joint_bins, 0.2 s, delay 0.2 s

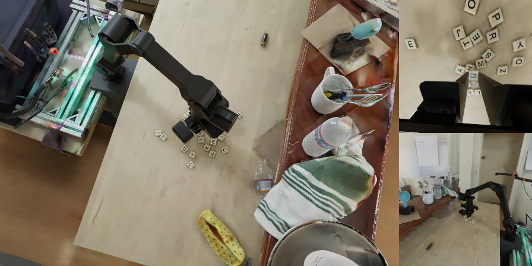R joints -18 114 83 -59 0 16, 348 -116 31, 0 -1 -100, -56 -83 1, 15. Camera 416 -397 965, -7 26 -96, 97 25 0

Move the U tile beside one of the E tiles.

137 133 135 126 129 166 33
